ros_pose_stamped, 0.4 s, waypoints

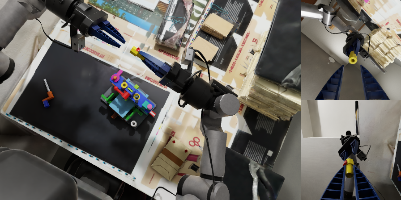R 467 -23 319, 11 97 21, 0 21 -98, 17. L 474 56 338, -11 -97 -21, 71 7 -70, 37. Camera 229 -168 971, 19 10 -98, 44 -90 0
right_pose: {position: {x: 0.4665, y: -0.0231, z: 0.3192}, orientation: {x: -0.627, y: 0.046, z: -0.034, w: 0.777}}
right_gripper: {position: 0.0169}
left_pose: {position: {x: 0.4742, y: 0.0556, z: 0.3377}, orientation: {x: 0.333, y: 0.702, z: -0.597, w: 0.203}}
left_gripper: {position: 0.0367}

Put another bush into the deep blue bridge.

right_pose: {position: {x: 0.4665, y: -0.0230, z: 0.3212}, orientation: {x: -0.626, y: 0.044, z: -0.035, w: 0.778}}
right_gripper: {position: 0.0012}
left_pose: {position: {x: 0.4715, y: 0.0184, z: 0.3306}, orientation: {x: 0.326, y: 0.706, z: -0.598, w: 0.193}}
left_gripper: {position: 0.0372}
